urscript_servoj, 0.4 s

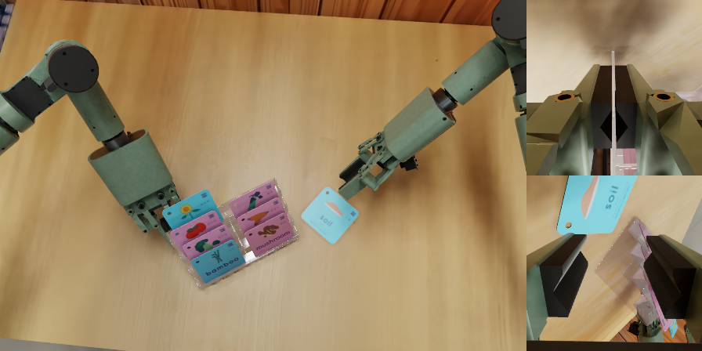R joints -47 92 96 -63 -122 -117 -35, 444 -70 75, -47 62 -63, -73 13 67, 37. L joints 38 72 -45 -66 -95 102 -78, 352 234 34, -61 -34 -72, 49 -87 0, 2. Camera 247 49 781, 28 4 -96, 3 -100 -3
servoj([-0.8247, 1.6018, 1.6710, -1.0956, -2.1285, -2.0492, -0.6105]) # right
rq_move(130) # right
servoj([0.6591, 1.2617, -0.7914, -1.1440, -1.6589, 1.7877, -1.3696]) # left
rq_move(249) # left

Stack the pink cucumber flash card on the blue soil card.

servoj([-0.6644, 1.6038, 1.5205, -0.9717, -2.1634, -2.0399, -0.8231]) # right
rq_move(127) # right
rq_move(255) # left
